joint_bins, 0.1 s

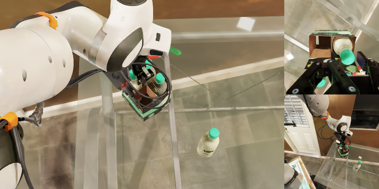R joints -4 14 -4 -120 1 136 20, 576 -69 158, 0 0 -100, 46 89 0, 48. Camera 146 -296 1076, 38 18 -91, 43 -90 0

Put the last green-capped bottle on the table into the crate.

127 122 127 130 128 120 126 141
